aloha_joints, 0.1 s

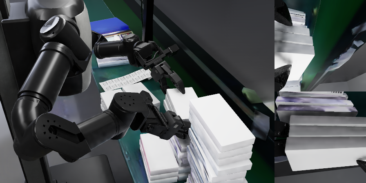R joints 55 -59 -20 -142 27 26 19, 389 -320 188, 79 17 -59, 61 -8 79, 0. L joints -23 19 -41 -107 114 26 48, 423 -144 209, 37 -75 -54, 2 -58 82, 87. Camera -41 -1039 926, 25 79 -57, 95 -30 0
[-0.402, 0.334, -0.715, -1.875, 1.989, 0.454, 0.839, 0.94, 0.954, -1.026, -0.342, -2.471, 0.463, 0.450, 0.326, 0.00]

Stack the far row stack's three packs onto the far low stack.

[-0.419, 0.336, -0.741, -1.878, 2.001, 0.451, 0.829, 0.91, 0.977, -1.017, -0.365, -2.473, 0.462, 0.413, 0.325, 0.00]
